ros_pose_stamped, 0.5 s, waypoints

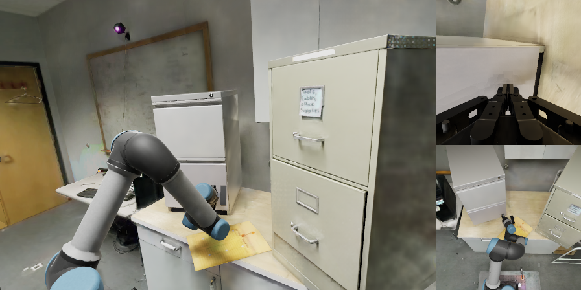R 727 72 127, 76 35 -54, -49 -23 -84, 1. Camera -190 -596 690, 80 55 -23, 55 -83 -8
pose: {position: {x: 0.7273, y: 0.0724, z: 0.1269}, orientation: {x: -0.739, y: 0.475, z: -0.259, w: 0.401}}
gripper: {position: 0.0014}

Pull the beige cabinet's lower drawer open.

pose: {position: {x: 0.6603, y: -0.1022, z: 0.1819}, orientation: {x: -0.670, y: 0.564, z: -0.281, w: 0.392}}
gripper: {position: 0.0003}
